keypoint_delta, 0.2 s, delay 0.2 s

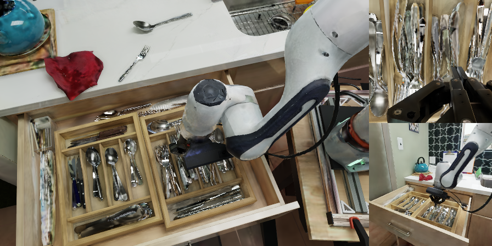R 8 806 305, -14 99 -3, -94 -14 -32, 5. Camera 708, 0 89 46, 100 0 0

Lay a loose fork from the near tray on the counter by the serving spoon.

R506493502499500496508502499
